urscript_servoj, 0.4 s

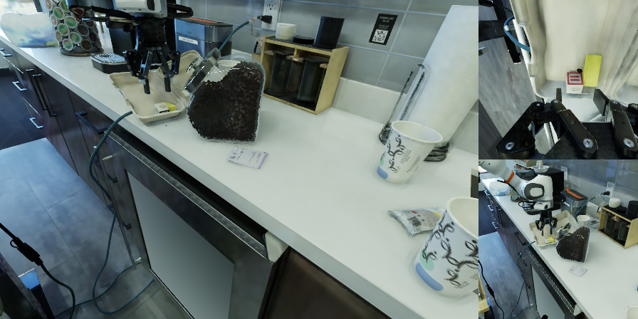R joints -5 10 -4 -123 -11 130 97, 538 -112 81, -9 -15 -98, 99 -15 -6, 54. Camera 204 -677 303, 65 51 -57, 66 -75 8
servoj([-0.0808, 0.1811, -0.0689, -2.1392, -0.1981, 2.2727, 1.6984])
rq_move(100)

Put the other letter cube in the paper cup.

servoj([-0.0819, 0.1832, -0.0780, -2.1742, -0.2072, 2.3337, 1.7220])
